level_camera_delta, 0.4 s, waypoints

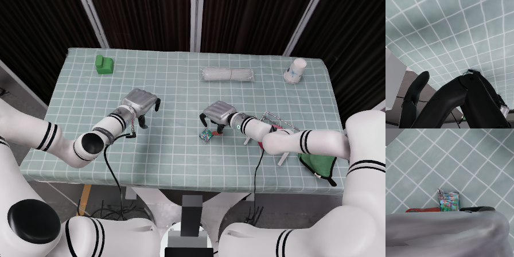R 80 816 402, -33 90 -28, -64 1 77, 32, tips -15 96 119, -26 124 145, -26 81 88, -40 81 72, -64 78 78. L -131 723 396, 39 91 -18, 42 0 91, 65, tips 30 87 126, 47 141 140, 40 80 82, 53 81 64, 67 81 50. Camera 865, 2 90 44, 100 -2 0

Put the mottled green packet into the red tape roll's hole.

R499539501501490500533t498494509i500512502 L500500500500500500507i500500500
